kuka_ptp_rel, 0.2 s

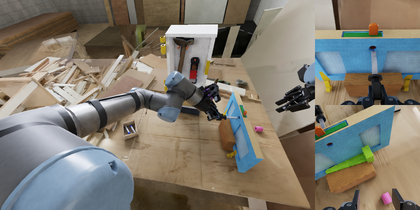R joints -102 -101 -94 -76 119 -79, 542 -427 236, 8 47 -88, 92 -38 -12, 51. L joints -107 -107 -106 -41 47 65, 488 -173 203, 0 -72 -70, -100 -1 1, 13. Camera 73 6 734, 65 19 -74, 17 -98 -10

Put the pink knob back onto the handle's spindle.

R: PTP_REL {A1 -2.19, A2 -5.85, A3 2.69, A4 -2.34, A5 1.53, A6 -17.14}
R: GRIP(50.1)
L: GRIP(0.0)
